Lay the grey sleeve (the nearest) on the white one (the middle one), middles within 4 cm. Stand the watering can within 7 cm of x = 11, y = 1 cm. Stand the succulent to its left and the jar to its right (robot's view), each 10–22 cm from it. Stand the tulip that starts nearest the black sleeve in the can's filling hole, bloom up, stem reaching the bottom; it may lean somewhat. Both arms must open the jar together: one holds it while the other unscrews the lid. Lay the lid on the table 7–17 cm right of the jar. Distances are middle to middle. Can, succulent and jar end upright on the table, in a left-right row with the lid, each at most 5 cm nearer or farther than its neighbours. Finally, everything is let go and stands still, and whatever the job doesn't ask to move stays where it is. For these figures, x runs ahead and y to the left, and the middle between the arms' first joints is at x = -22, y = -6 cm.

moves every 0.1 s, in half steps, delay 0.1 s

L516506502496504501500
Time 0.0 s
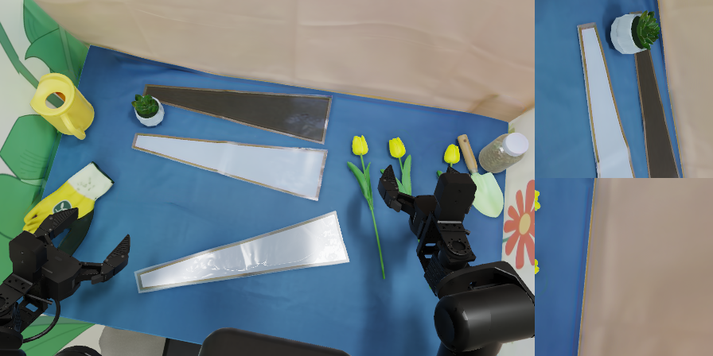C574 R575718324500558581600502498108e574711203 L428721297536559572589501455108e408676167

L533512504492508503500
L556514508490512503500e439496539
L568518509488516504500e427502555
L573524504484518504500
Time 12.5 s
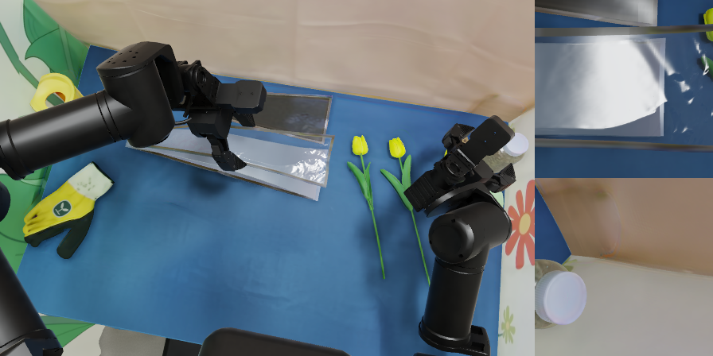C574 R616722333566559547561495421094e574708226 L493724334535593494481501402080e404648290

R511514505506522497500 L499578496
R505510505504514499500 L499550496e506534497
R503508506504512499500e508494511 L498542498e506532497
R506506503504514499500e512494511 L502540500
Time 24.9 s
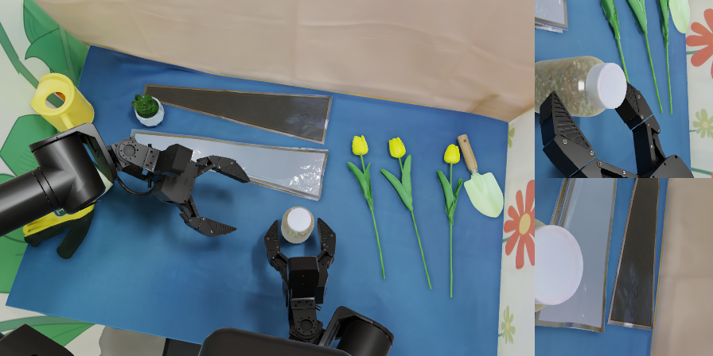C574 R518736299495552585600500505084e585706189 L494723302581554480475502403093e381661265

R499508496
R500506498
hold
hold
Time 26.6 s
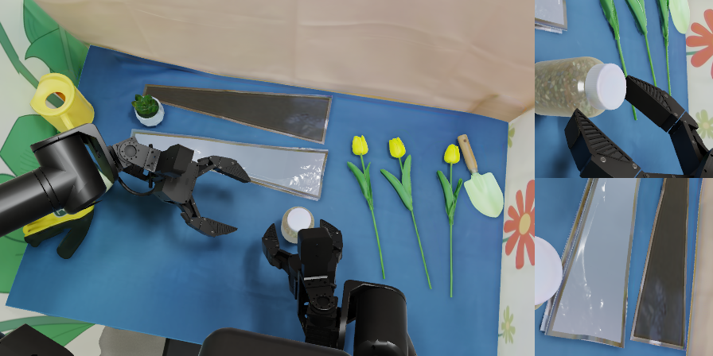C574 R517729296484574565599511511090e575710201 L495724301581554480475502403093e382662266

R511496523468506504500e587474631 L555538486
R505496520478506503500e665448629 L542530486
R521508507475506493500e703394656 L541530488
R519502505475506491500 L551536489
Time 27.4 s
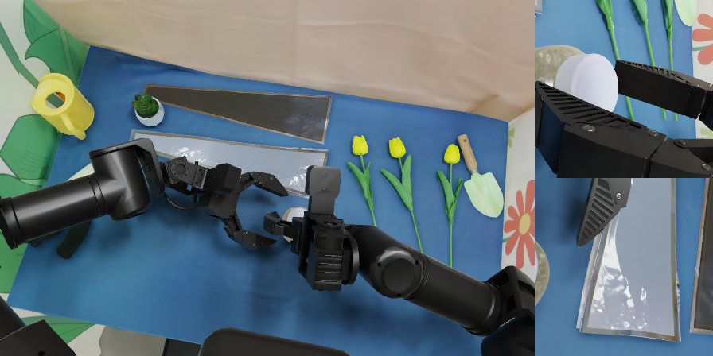C574 R518728298487593534599516494090e601684244 L515737297582554480475502403093e393673273

R509484507481514493500 L531524492498500502495e524532501
R508480503475522491500 L527516494498500500495
R505474503475524493491e489402570 L516508500500500500460
R505472507481524493491 L504502501500500500460
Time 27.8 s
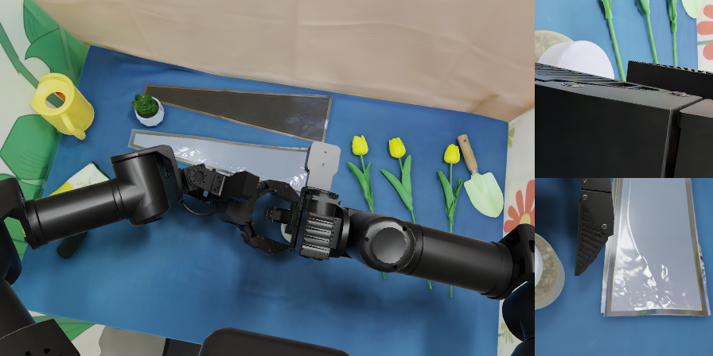C574 R518725296493598516597510478089e601668257 L521741295581555479474501403082e397678274

R507480507489516493492 L500500502500498500469
R502486502492512497486 L500500502500500500487
R504488499490514497488e493460519 L500500502500500500486
R502486502492514497491e491458521 L500500502500500500486
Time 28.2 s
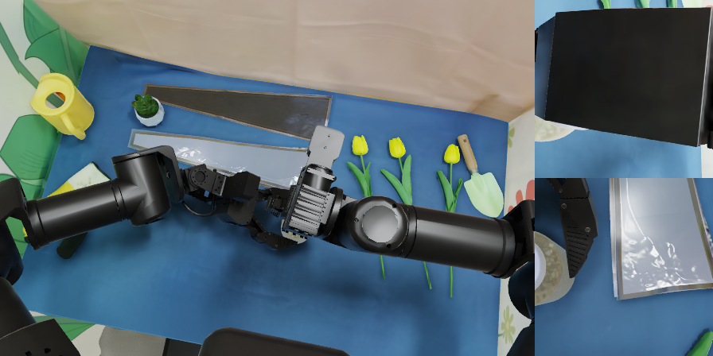C574 R519722296497600508594506467077e599660263 L521741295581555479474501403065e397678274

R503486504493512495500
R502490502495508497500
R500492500494508499495
R502490500492510499495e494458515
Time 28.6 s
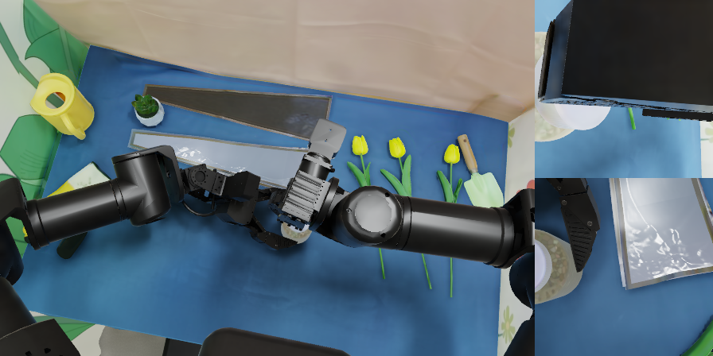C574 R519720296499600503592502460071e598655266 L521741295581555479474501403065e397678274

R503492504496508499500e496462513
R507494507
hold
hold
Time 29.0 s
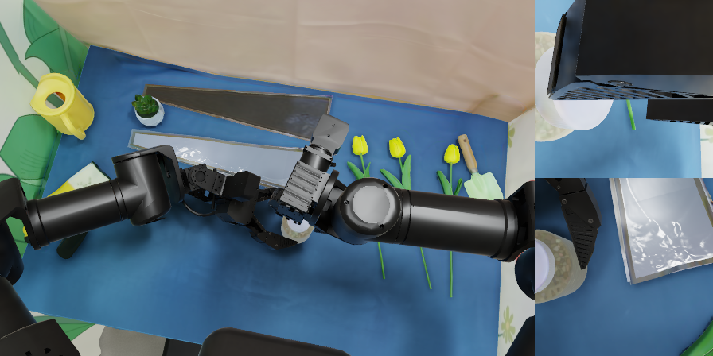C574 R519719296499600500590501456067e597650267 L521741295581555479474501403065e397678274

hold
R502506500
R500512500
R498524500502500500495
R498534498500500500495e495490505
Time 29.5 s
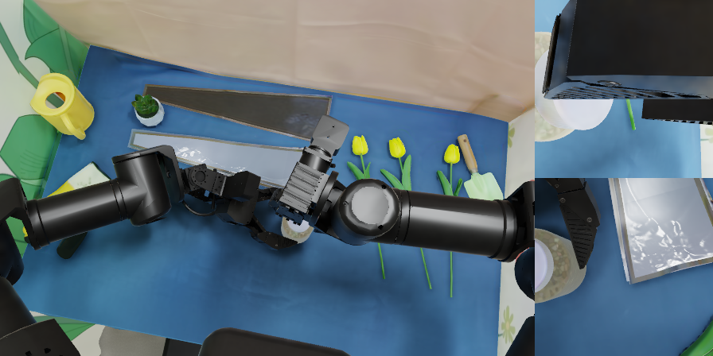C574 R519721296500600501590501456066e597650267 L521741295581555479474501403065e397678274

R499530494498500498495e495484507
R506518501
R502508502502500500470
R502504502502500500471
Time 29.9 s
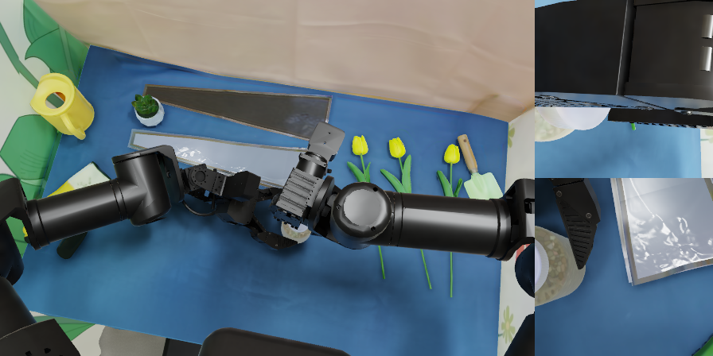C574 R518725295500600500590500457059e596649268 L521741295581555479474501403065e397678274

R502502500500500500478
R500502502500500500488
R500502502500500500488
R502502502500500500488
R502502500500486500490
R500502500500472500490
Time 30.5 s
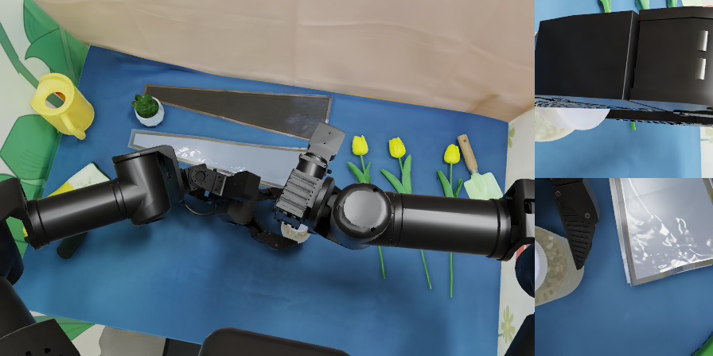C574 R518726295500600501591500459046e596649268 L521741295581555479474501403065e397678274

R502502502500452500490
R502500502500436500490
R502500502500428500490
R500500502500422500490
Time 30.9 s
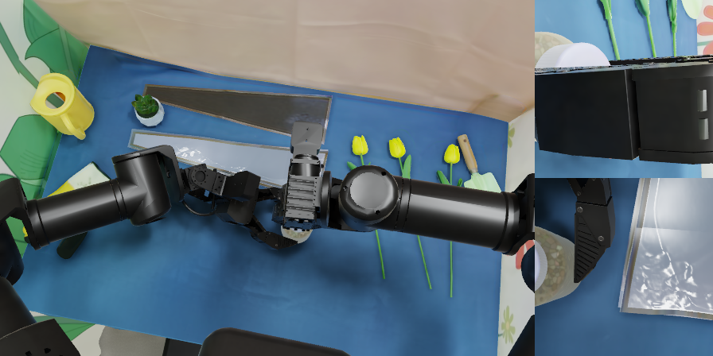C574 R518726295499600501600500503046e595645269 L521741295581555479474501403065e397678274

R500500502500422498490
R500498502500426498490e467470521
R500498502500432500490e468478519
R500498502500438500490
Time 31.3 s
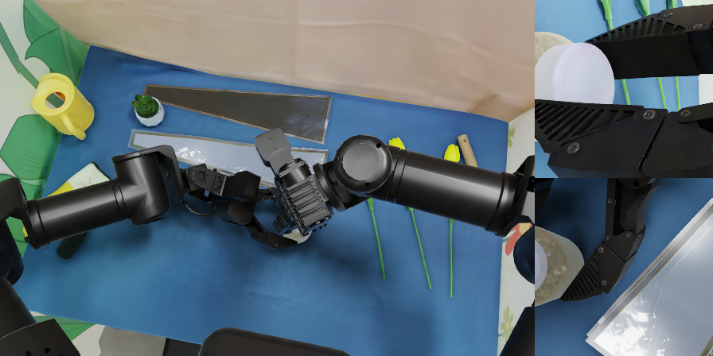C574 R519726295500600500583500555046e590641272 L521741295581555479474501403065e397678274

R498498500500450500490
R498496500500460500490
R498494500500470500490
R498494500500478500490
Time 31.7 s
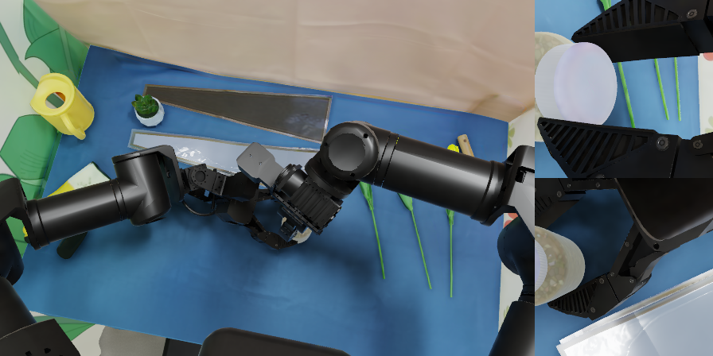C574 R519725296500600500564500577046e586640274 L521741295581555479474501403065e397678274

R498488500500488500490
R498480500500494500490
R498472500
R498470500
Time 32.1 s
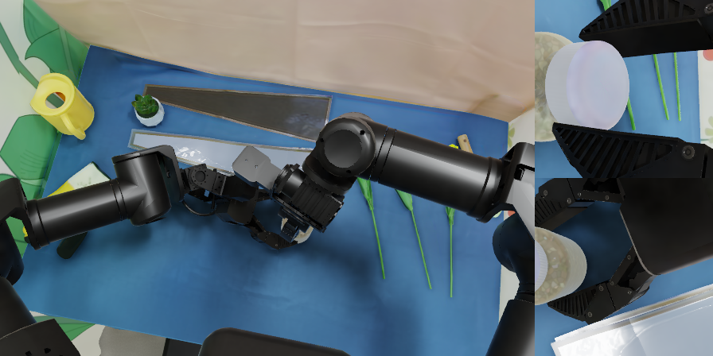C574 R519722295500600500557500582046e585639275 L521741295581555479474501403065e397678274

R501476504e500464500
R502482502e500466498
R505488503
R502496502
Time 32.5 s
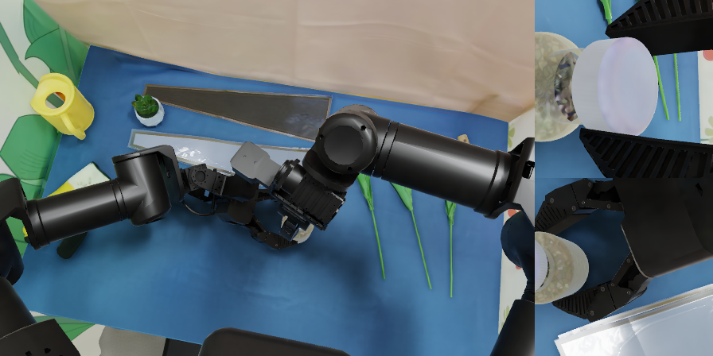C574 R518718295500600500557500582046e585633275 L521741295581555479474501403065e397678274

hold
hold
hold
L500500500500500500530
L500500500500500500530
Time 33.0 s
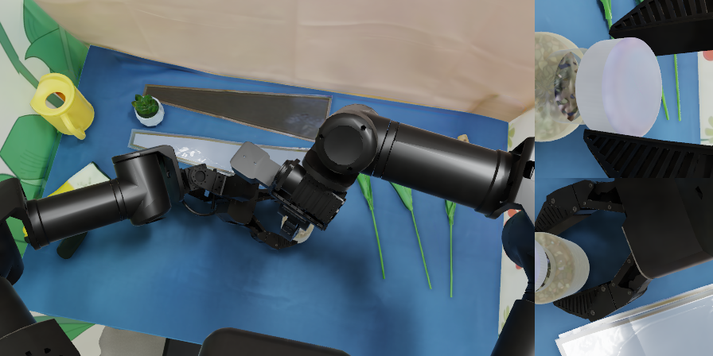C574 R518718295500600500557500582046e585633275 L521741295581555479474501403066e397678274

L502498500500500500525
L502498498500500500511
hold
hold
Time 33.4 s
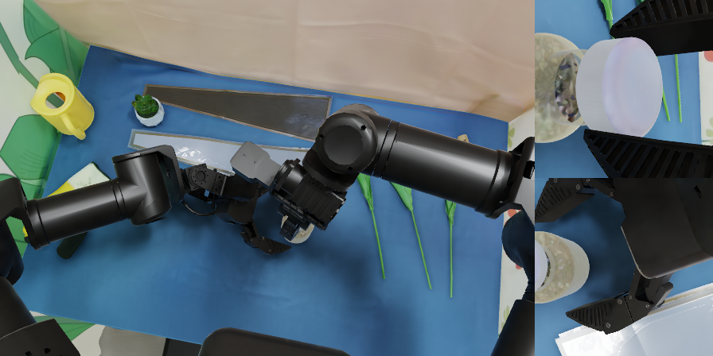C574 R518718296500600500557500582046e585633275 L521741295581555479475501403094e397677274

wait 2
L486490504
L471482508
R522502497 L459470526502494498500
R543504492 L457464538503488494500
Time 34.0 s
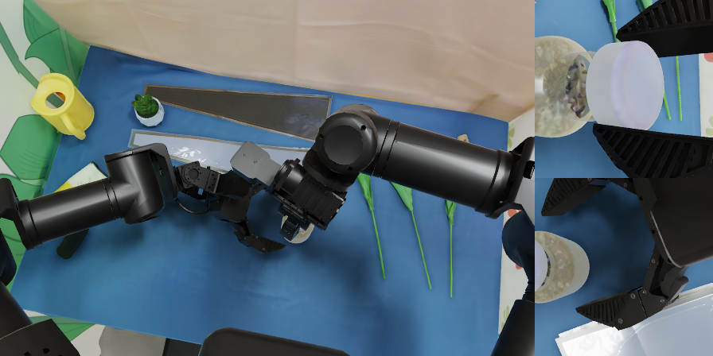C574 R520718296500600501557499582046e586633274 L515738297581555480476501403094e394675272

R531502492 L472476528503490495500
R537504489e534492483 L487490526503488495500
R557504488e549494473 L495494535503482494500
R576504492 L492496545503478494500
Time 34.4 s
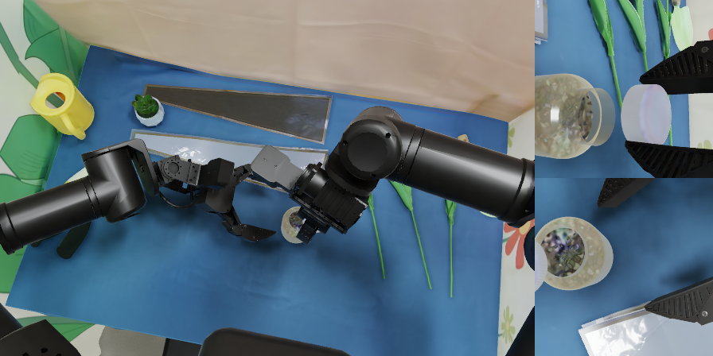C574 R530719294500600500557500582046e593633270 L511734305585552491487504401094e389673269

R545502492 L494498529501486496500
R539516489 L495496535503484494500
R549528487 L495494553505474491500
R549530487e538508470 L494498547503476494500e496516482
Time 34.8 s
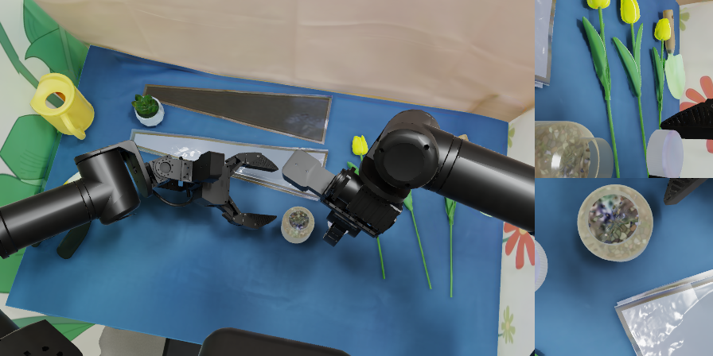C574 R542721293501600501557499582046e602635265 L510733315588547506503508400094e388673267

R525544489e520510483 L494500541503478492500e498518482
R514560496 L492498545503476492500
R507570491 L492500544503476492500
R499572490 L490496544503476492500
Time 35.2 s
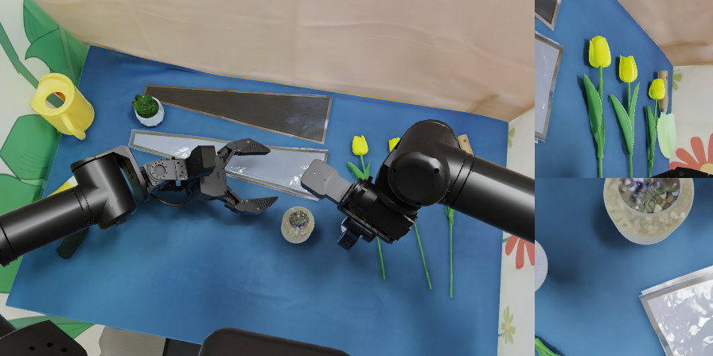C574 R546732292501600501557499582046e606640262 L509732324588542522520510403094e387675265

R493572493e496530501 L484500543499474492500
R493564493e494520503 L485498536499476492500
R497556492 L481500541499472492500
R497552494 L477498550499466490500
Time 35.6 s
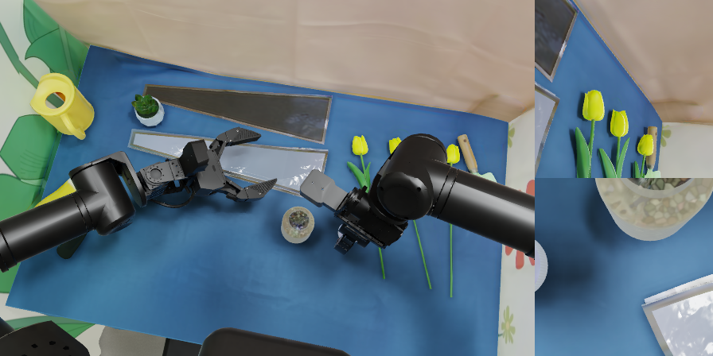C574 R546745293500600501557499582046e605646262 L506732334584537540539508408094e387677263

R495538493 L473498550499464490500
R495522493 L472500548497462490500e503524479
R494510497498500502514e497490505 L469500541495462491500e501524478
R495504497498500502514e497484505 L464500533495464491500
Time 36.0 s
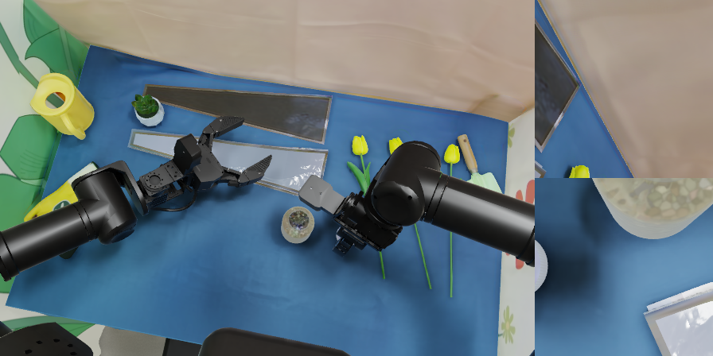C574 R546750291500600500557500582047e604649262 L499731345572532561564503423094e387680260

R498498502500498500511 L460500530495464491500
R496498501500498500505 L460500530493462491500
L459502526491464493500
L459500524493464493500
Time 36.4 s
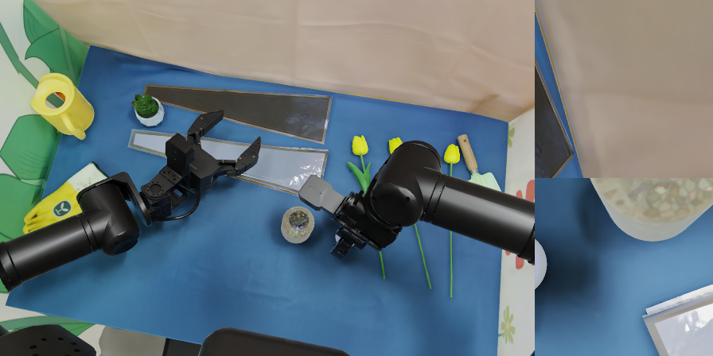C574 R546750292500600500557500582058e604647263 L489731352554532578583496444094e387682257

L452500519493464495500
L449502509489464495500
L443502508490464497500
Re498486502 L442502506490464497500e502514482
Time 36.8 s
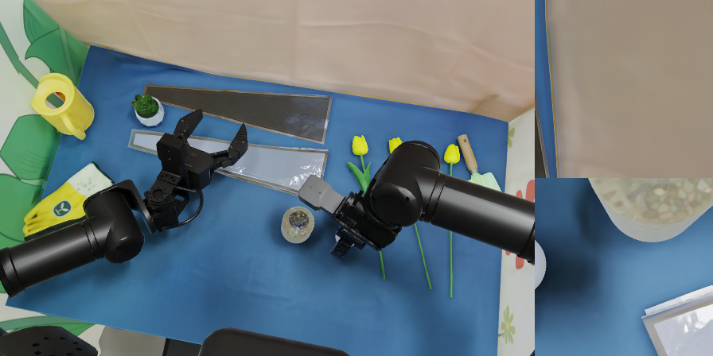C574 R546750292500600500557500582058e604647263 L478732355531537588595491470094e387684255

Re498486502 L440502502490462499500e503518481
L439504500490462499500
L437504495490464501500
L434504491490464503500
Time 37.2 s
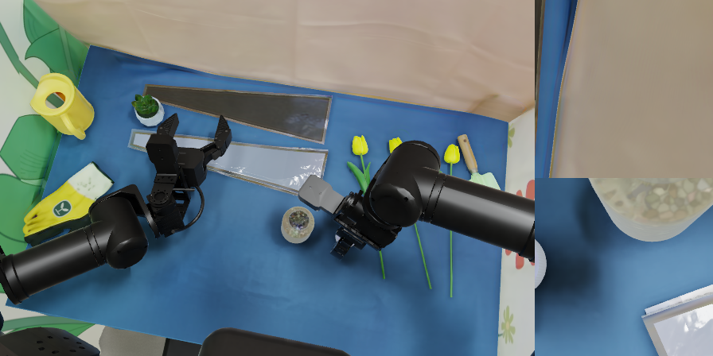C574 R546750292500600500557500582058e604646263 L465733356509543590599490495094e387686253

L463502493494480501500
L464504491494482501500
L446506487493474505500
L456502490493478505500
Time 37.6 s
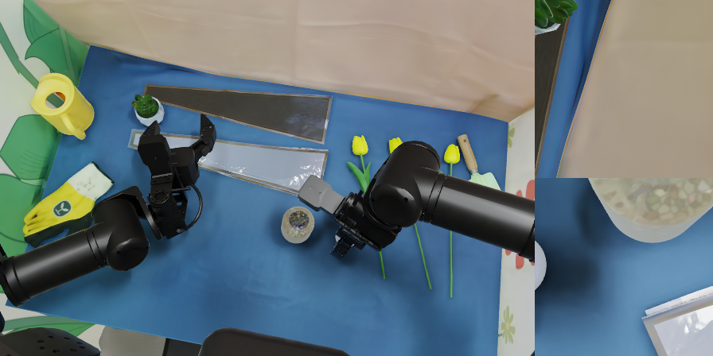C574 R546750292500600500557500582058e604646263 L453734354487548587598494517094e388686252

L466502490494484503500
L469502492496484503500e504512487
L471504494496486501500e506514487
L477504493496488501500
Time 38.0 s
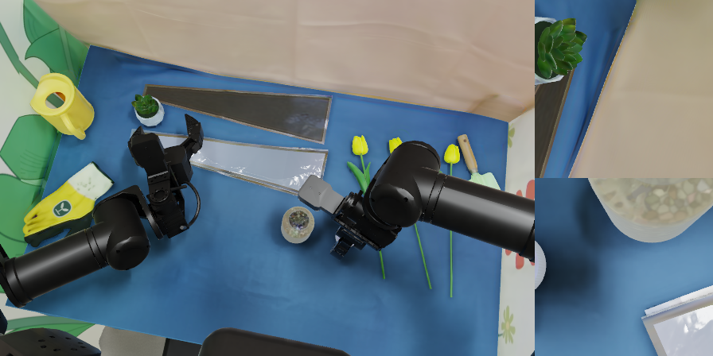C574 R546750292500600500557500582058e604645263 L447734353478550583596497528094e388687251

L481502495496490503500
L489502495496494501500
L492500497498496500500
Re498490502 L490498499500496500500
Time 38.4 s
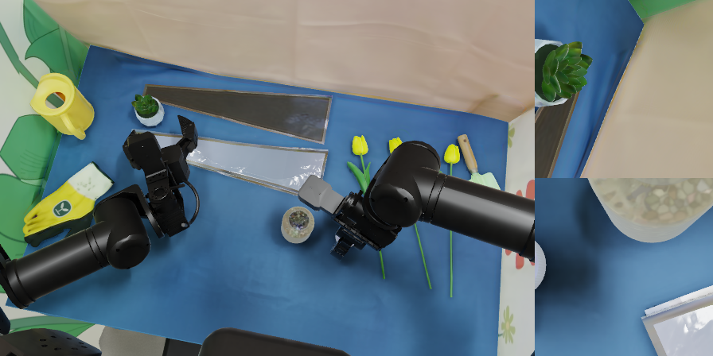C574 R546750292500600500557500582058e604645263 L443735352472552580594499534094e389688250

Re498490502 L490500497500494500500
L488502498498494502500e507512489
L490504497498494502500e507512489
L490502497
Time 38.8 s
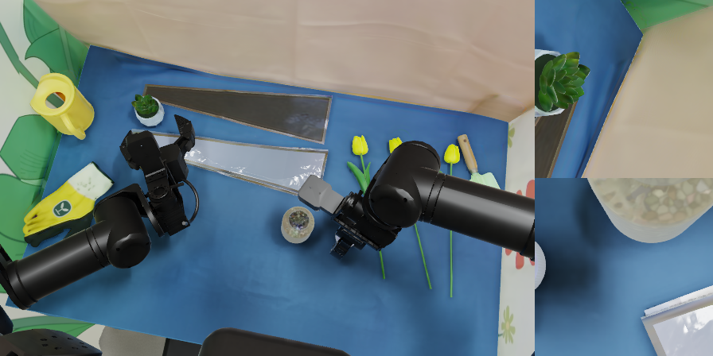C574 R545750292500600500557500582058e604644264 L441734351468553579593500538094e389689249

L496502499
hold
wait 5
R500484500 L497504508500500500495
R502468500500502500500 L494510515500500500495
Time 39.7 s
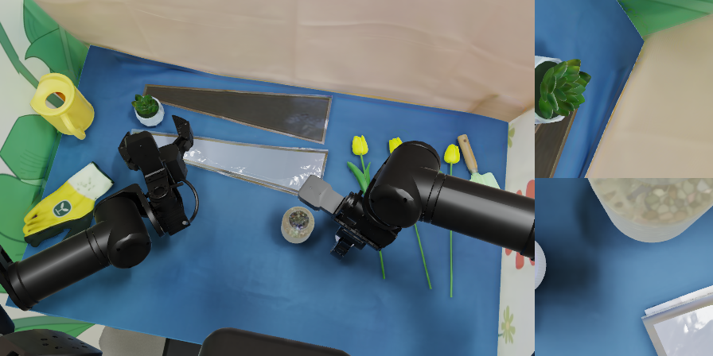C574 R545750291500600499557501582058e604644264 L440735351468553579592500538094e390690249

R512448513500510498500 L489522534500500498493
R517434522499518496500 L484530549500500498495
R526444539497530494495 L477532554500500500494
R530460544495536493495 L479534553
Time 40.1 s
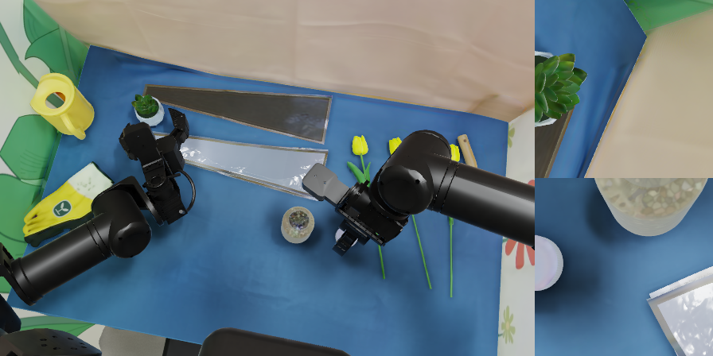C574 R547738294501600497567502574057e603637264 L437741360469553579593499538086e392692251

R532476544495538493493 L483524541e523520505
R528482545495538495495 L489514526e518516500
R528490543493540493500 L493508511500498500464
R526494543493540493500 L498504502500500500465
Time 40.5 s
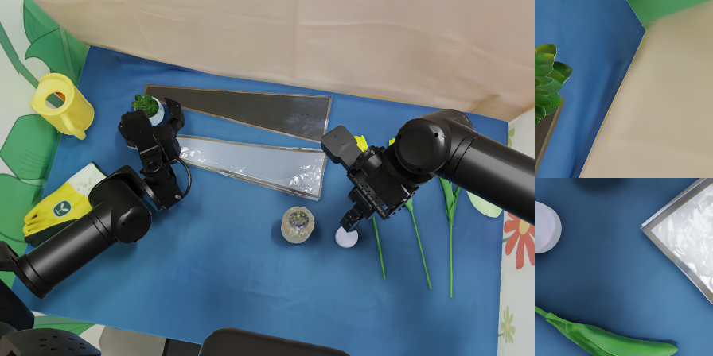C574 R552734301503599490585502553051e600633266 L434745366468553578592499538077e395694252

R526500543493540493500 L502500502500500500472
R526502543493540495500 L502500500500500500486
R524506541493538495500 L502500500500500500486
R522508539493536495500 L502500500500500500486
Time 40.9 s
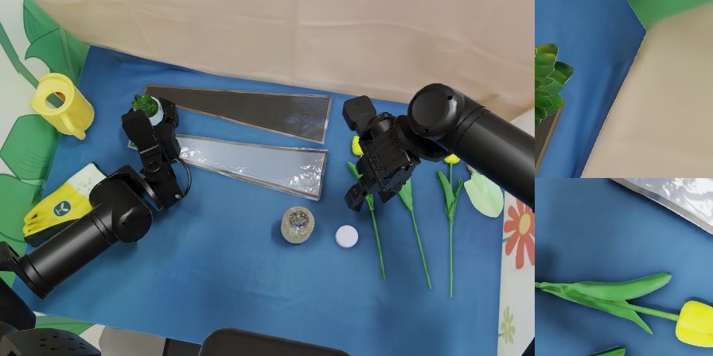C574 R556734308503599484595502530051e596632269 L434745366468553579592499538063e395694252

R516508530495526495500
R515508518497518496500
R507506507498508498500 L500484498
R506504501 L499472494
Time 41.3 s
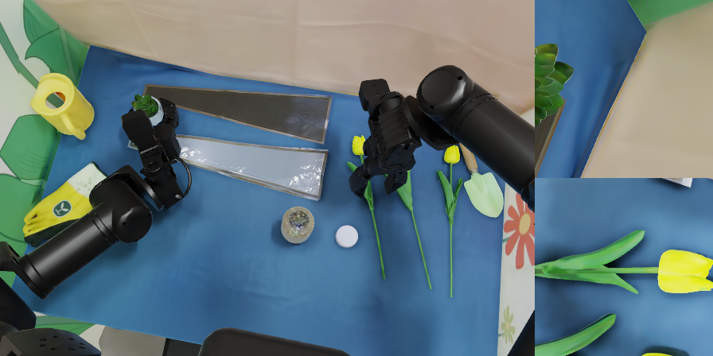C574 R559735314502598481599500513051e591633272 L435744365468553578592500538063e395694252

L499466496
R502504498 L500480498
L500486498
L497486496
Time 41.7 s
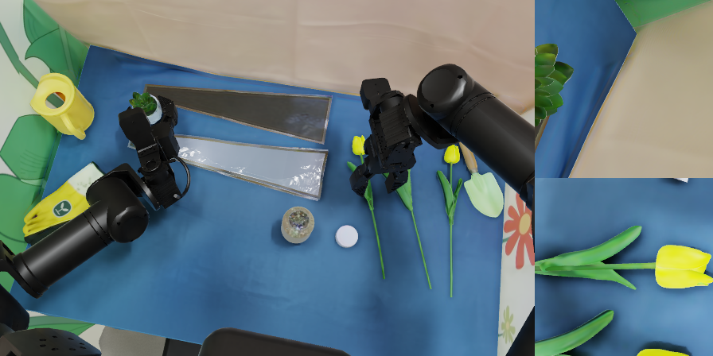C574 R558735314502598481599500513051e591633272 L435740364468553578592499538063e393692252

L498484498
L498486498
L498486498
L498488498
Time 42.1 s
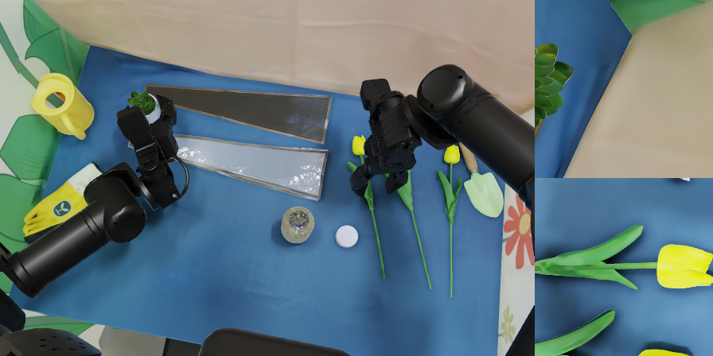C574 R559735313502598481599500513051e591633272 L435737364468553578592499538063e392691252

L498488498
L498490498e501504492
L498494500e503506492
hold
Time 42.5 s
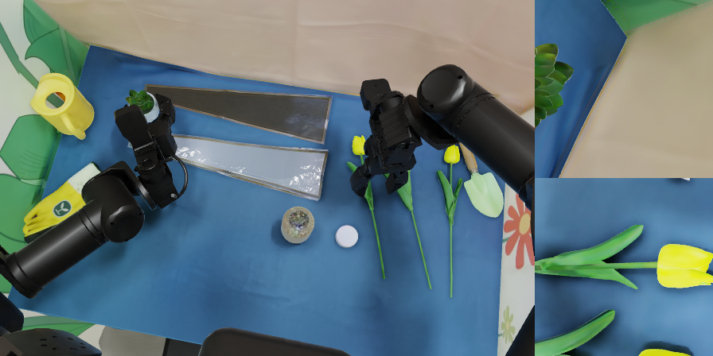C574 R559735313502598481599500514051e591633272 L434735364468553578592500538063e392691251

hold
hold
L507498481498500500490
L515498460496500501490
L520500443494500503490
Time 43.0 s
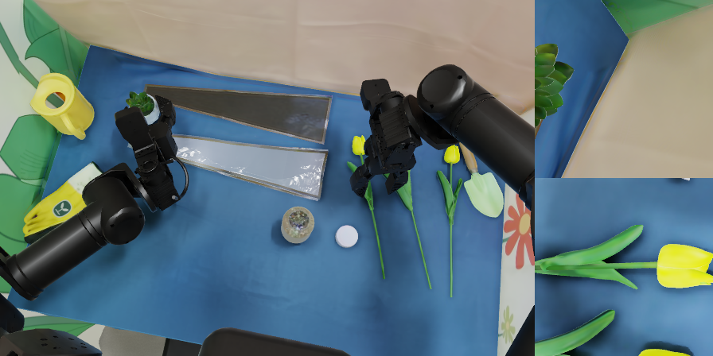C574 R559735313502598481599500514051e591633272 L435735360467554578592500539063e391691250

L523502432494500503490
L527502430494500501490
L518504455e504514471
L516502455e505520465
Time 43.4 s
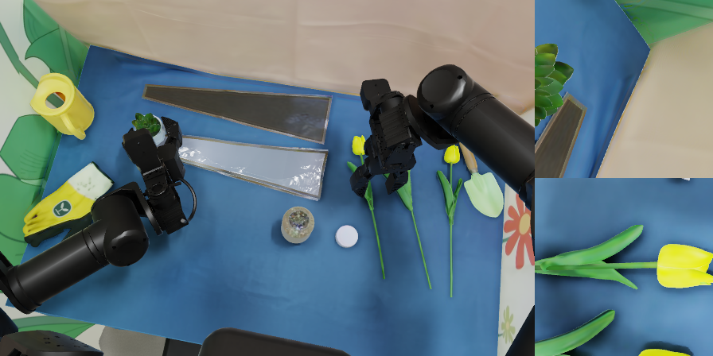C574 R559735313502598481599500514051e591633272 L439735349466556576592503539063e390692246

L516502439498498500490
L522504426
L519504449
L517506447e508518456
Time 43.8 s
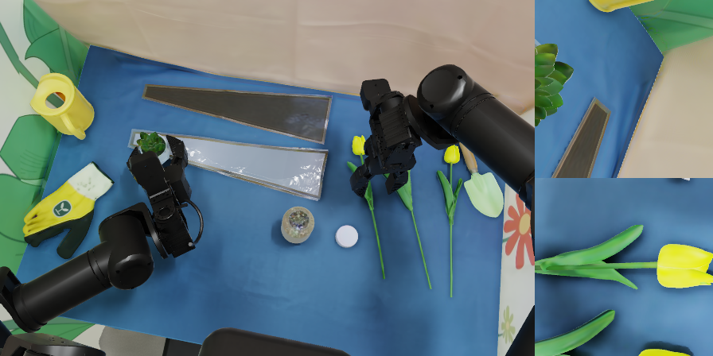C574 R559735313502598481599500514051e591633272 L443735337465556575592504540063e391695238

L516502437e514524440
L516508423500498498490
L511506446
L513514446502498498490e518516439
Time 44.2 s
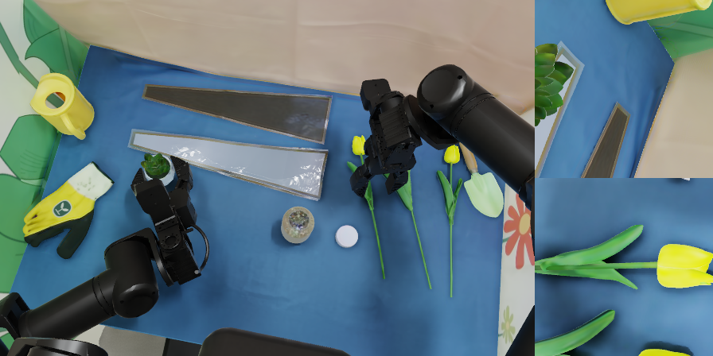C574 R559735313502598481599500514051e591633272 L445735326465555576592503540063e392698229

L512514438506498497490e525518416
L511522436501498496490
L504530459
L505540475502500498490e529512444
